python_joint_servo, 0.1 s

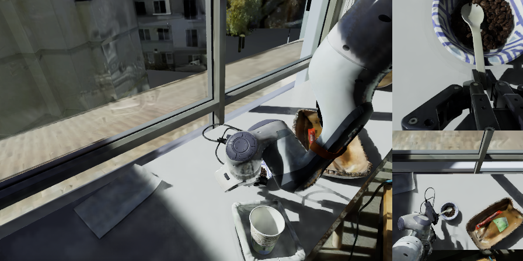R joints 36 28 -24 -131 -43 149 -51, 513 28 45, 12 -49 -87, -97 -24 0, 12. Camera 318 566 648, 50 -66 -55, -82 -57 -5
arm.servo_j([0.637, 0.480, -0.426, -2.286, -0.748, 2.605, -0.882])
arm.gripper.move(0.012)

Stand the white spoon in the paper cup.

arm.servo_j([0.639, 0.470, -0.428, -2.291, -0.755, 2.605, -0.887])
arm.gripper.move(0.000)
